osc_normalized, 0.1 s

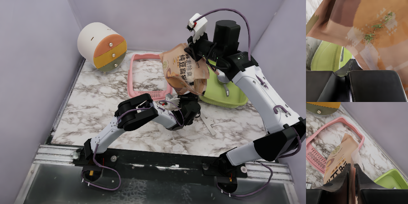R 384 -79 368, 72 63 -29, 69 -65 32, 8. L 354 -157 112, 100 -4 -7, 7 3 100, 0. Camera -184 27 827, 54 3 -84, 7 -100 1

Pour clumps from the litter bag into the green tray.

[-0.001, -0.036, 0.025, 0.030, -0.029, 0.001, 1.00, 0.033, -0.003, 0.020, -0.023, -0.020, 0.002, 1.00]
